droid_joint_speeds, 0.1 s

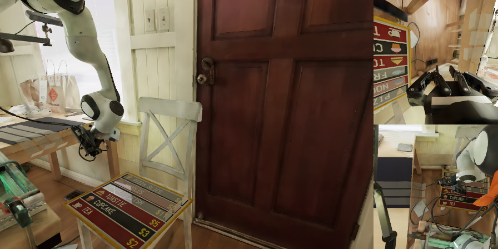R joints 11 48 0 -127 86 135 -81, 377 213 -69, -14 70 -70, -11 69 72, 40. Camera -20 -708 325, 77 57 -29, 59 -81 -1

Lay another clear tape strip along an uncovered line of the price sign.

[0.12, -0.03, -0.07, -0.01, 0.02, -0.04, 0.01, 0.54]
